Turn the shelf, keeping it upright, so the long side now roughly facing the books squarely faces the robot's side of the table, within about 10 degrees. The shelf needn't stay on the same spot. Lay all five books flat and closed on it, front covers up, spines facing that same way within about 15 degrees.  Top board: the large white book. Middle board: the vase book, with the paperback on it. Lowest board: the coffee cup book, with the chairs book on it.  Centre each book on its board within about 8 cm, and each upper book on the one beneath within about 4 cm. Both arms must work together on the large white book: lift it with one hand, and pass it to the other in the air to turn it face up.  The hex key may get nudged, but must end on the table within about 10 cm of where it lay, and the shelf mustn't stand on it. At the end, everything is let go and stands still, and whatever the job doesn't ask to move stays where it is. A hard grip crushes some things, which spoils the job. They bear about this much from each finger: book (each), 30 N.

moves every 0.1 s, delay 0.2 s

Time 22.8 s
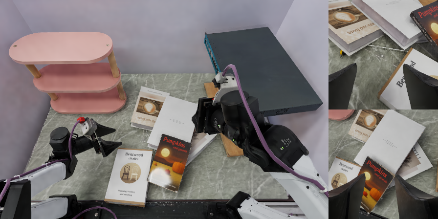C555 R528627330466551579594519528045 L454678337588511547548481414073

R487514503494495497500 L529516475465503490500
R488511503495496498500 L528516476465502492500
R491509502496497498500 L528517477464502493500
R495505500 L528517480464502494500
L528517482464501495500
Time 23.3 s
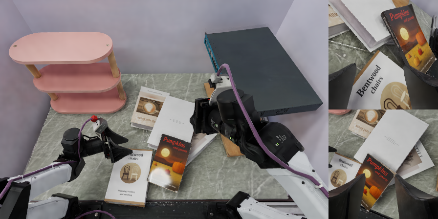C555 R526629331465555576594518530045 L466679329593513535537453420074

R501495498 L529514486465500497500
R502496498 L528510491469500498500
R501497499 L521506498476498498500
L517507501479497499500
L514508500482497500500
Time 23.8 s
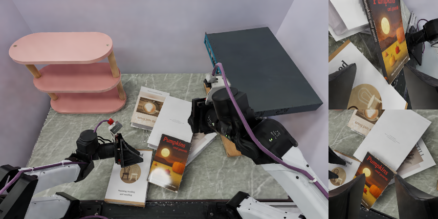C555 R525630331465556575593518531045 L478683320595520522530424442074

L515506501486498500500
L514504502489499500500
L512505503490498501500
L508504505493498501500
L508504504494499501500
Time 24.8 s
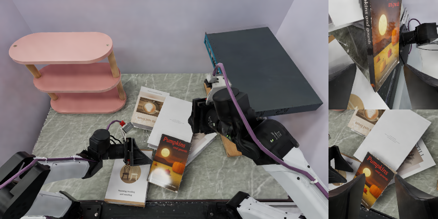C555 R525630331465556575593518531045 L485686317595526515530414458074

L503502506
L502502505
L502502505
L502502504
L501501503
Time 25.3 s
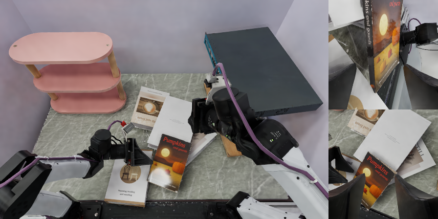C555 R525631331465556575593518531045 L486687317595526516530414459074

hold
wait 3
L499505497498502503500
L498510494496504506500
L499509493495507510500
L499508492495509512500
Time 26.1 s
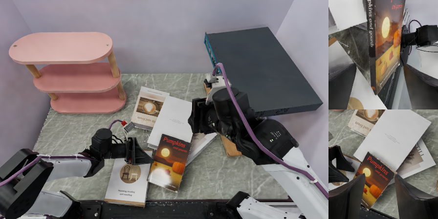C555 R525631331465556575593518531045 L486687318595528516532414461074

L505504495498510511500
L509500496500509509500
L514503496501507505500
L515507497500504503500
L512512498
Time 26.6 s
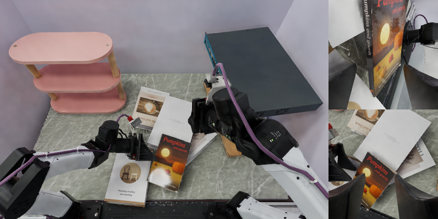C555 R525630331465556575594518530045 L490685320593535509536416458074

L511510500
L511504503
L511501503
L510502502
L508502501
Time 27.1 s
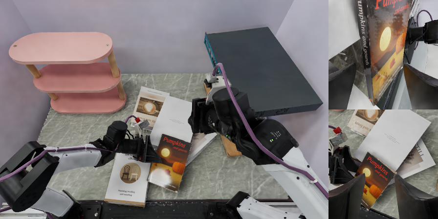C555 R525630331465556575594518530045 L495689319592538506537417459074

L507502501501500500500
L507503500500501500500
L505502500
L503502499500501500493
L501500499500501500493
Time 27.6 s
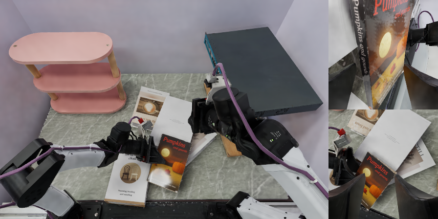C555 R525630331465556575594518530045 L497691318592539506538417459074

L501499499501501500486
L501499499501501500486
L501499499500501500486
L501499499500501500486
L501499500500500500486
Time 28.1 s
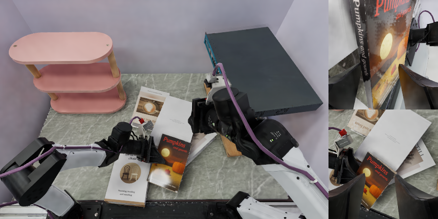C555 R525630331465556575594518530045 L497691318592539506538417459054

L500500499500500500486
L499501499500500500486
L499502499500500500486
L499502499500500500486
L499502499500500500486
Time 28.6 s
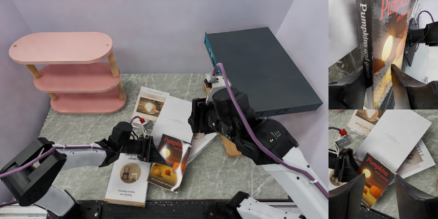C555 R525630331465556575594518530045 L498690318592539506537417458030

L499502499500500500486
L498502500500499501486
L497505502499498502488
L496507504499496503489
L495508505499496504489
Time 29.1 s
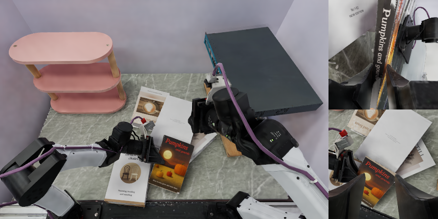C555 R525630331465556575594518530045 L499688316594535502532416456018

L495509505499496504493
L495508505499496504493
L495508504499496504493
L496508504499496504490
L496508504499496504490
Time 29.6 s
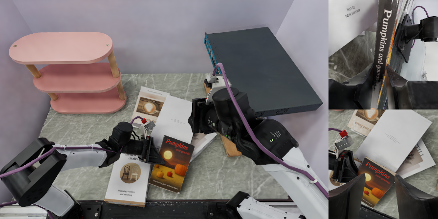C555 R525630331465556575594518530045 L499688316594535501532416456018

L496508504499496503490
L496508504499496503490
L496507503499497503490
L496507503499497503490
L496507503499497503490
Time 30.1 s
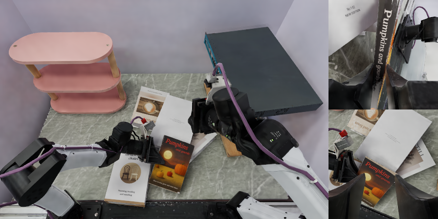C555 R525630331465556575594518530045 L499688317594535502533416456018

L497506502499498502490
L497506501498498502490
L497506501498498502490
L497506501
L497506501
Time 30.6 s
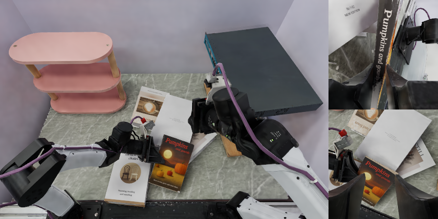C555 R525630331465556575594518530045 L499688317593536503534417456018

L497506500
L497506500
L497506500
L497506500
L497506500
L496509500498496507490
L494512499497494512490
L496505495499493517490
L500498491500493521490
L502486489500496519490
L504476489500498514490
L503468491499501508490
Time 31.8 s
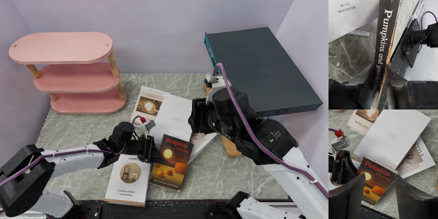C555 R525630331465556575594518530045 L499686317587548512547424456018

L505461490498504502490
L507454488499506497490
L510447487500507493490
L510444487501507489491
L512439486501508484495
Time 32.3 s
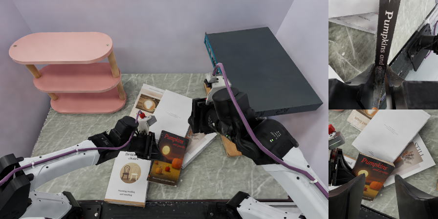C555 R525630331465556575594518530045 L496680318577561519563433461015

L510434486502507478495
L508429487502505474495
L501422488503502469490
L508428486504506469490
L504426485504505467490
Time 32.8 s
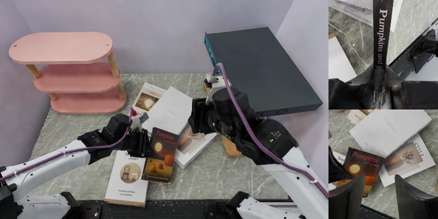C555 R525630331465556575594518530045 L488675320572563528569434470013

L502427487506505466490
L495426489507502464490
L505427488509507466490
L521429485511514469490
L534434482511520473490
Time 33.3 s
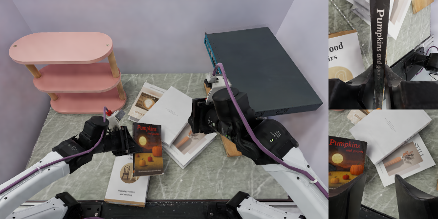C555 R525630331465556575594518530045 L473671323569556545567427487013

L536439480511523475490
L536439480511523475490
L536439480512523475490
L531439482512521475490
L514439488514513474490
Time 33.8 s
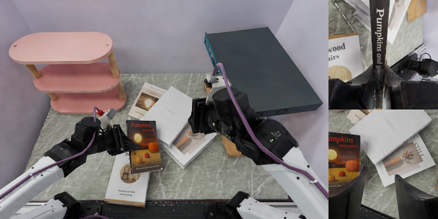C555 R525630331465556575594518530045 L474668324571553546564424489013

L495441496514505473490
L493448497514504475490
L485458501512500477490
L485466501511500479490
L491470497510503482490
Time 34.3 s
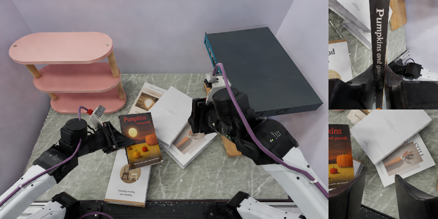C555 R525630331465556575594518530045 L469659326573538557553416489013

L486470500512500482490
L485468502514499482490
L490470500514502484490
L485472503514499485490
L485472503514499486490
